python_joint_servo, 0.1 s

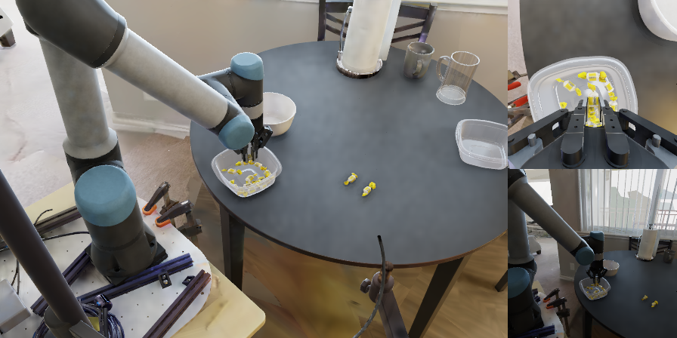R joints -199 -86 135 -140 -90 -86, 409 -2 70, 1 0 -100, 92 -40 1, 15. Camera -208 -646 916, 49 50 -71, 71 -70 0
arm.servo_j([-3.479, -1.505, 2.364, -2.442, -1.572, -1.500])
arm.gripper.move(0.015)

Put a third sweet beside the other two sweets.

arm.servo_j([-3.481, -1.572, 2.317, -2.314, -1.571, -1.502])
arm.gripper.move(0.000)
